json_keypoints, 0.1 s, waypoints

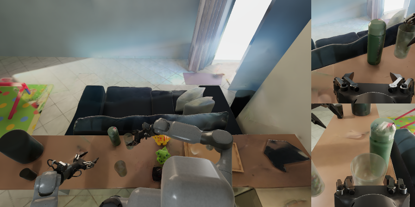R 432 272 120, -9 76 -65, 99 12 0, 67. L 290 466 163, 75 -27 -60, -34 -94 0, 89. Camera -48 57 1104, 66 3 -75, 8 -100 3
{"right": {"points": [442.4, 181.3, 197.6, 388.8, 267.0, 119.8, 474.8, 277.3, 119.9]}, "left": {"points": [199.8, 498.5, 235.1, 271.3, 414.3, 163.1, 308.4, 517.2, 162.7]}}

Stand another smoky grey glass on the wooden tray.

{"right": {"points": [442.0, 181.5, 199.4, 407.9, 269.7, 122.2, 452.8, 275.3, 122.0]}}
